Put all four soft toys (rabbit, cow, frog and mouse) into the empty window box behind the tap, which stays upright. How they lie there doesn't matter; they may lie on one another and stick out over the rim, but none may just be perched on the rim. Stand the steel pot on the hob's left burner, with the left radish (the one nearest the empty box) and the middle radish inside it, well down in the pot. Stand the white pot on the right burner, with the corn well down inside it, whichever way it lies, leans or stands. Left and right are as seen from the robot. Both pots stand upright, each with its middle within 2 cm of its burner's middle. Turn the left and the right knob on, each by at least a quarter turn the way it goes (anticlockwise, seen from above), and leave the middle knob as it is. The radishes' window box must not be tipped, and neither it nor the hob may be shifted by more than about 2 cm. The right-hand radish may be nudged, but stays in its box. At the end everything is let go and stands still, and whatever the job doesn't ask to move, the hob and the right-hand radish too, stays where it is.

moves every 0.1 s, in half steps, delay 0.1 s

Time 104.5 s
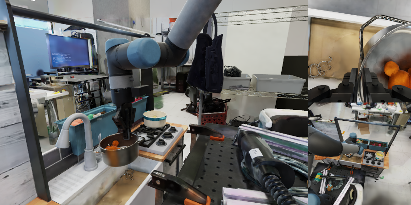C514 R477563391508599493469495405006

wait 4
R504504538502512501494
R520514633505542505494
R555528748508578508494
R550524696504562507494
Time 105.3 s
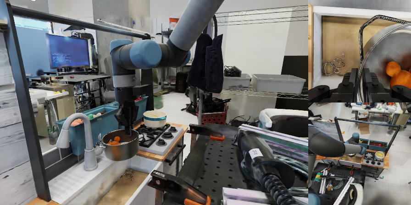C514 R479564405505600494455497411006

R579532711504568507494
R598532706504568507494
R588528682505560505494
R561520600501534504494
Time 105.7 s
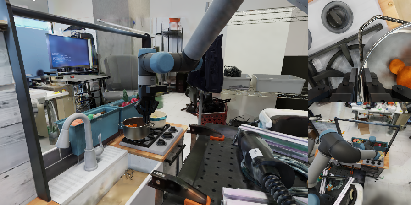C514 R494569445498600497421497439006

R521512534500512502494
R517510525500508502494
R501506498
R501506498
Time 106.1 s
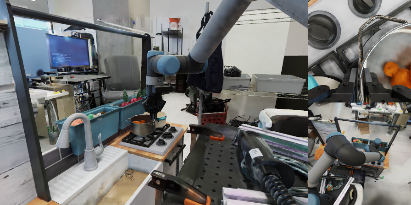C514 R499570453496600499415496447006

R500504500
R500504500
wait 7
R495508503
R487516507
R487522505
